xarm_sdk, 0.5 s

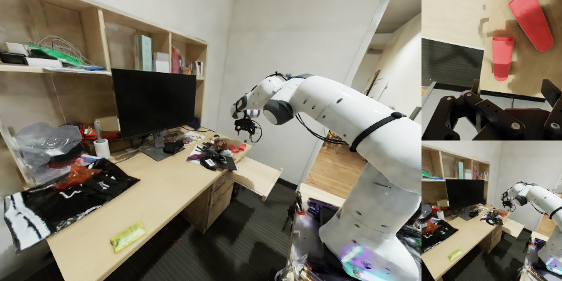R 571 -572 110, 2 -25 -97, 99 14 -2, 88. Camera 233 505 549, 46 -78 -42, -83 -55 11
arm.set_servo_cartesian([570.5, -571.8, 109.5, -179.0, 14.7, 98.1])
arm.set_gripper_position(850)

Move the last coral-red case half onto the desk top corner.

arm.set_servo_cartesian([565.4, -566.6, 109.6, -178.8, 14.2, 99.3])
arm.set_gripper_position(848)
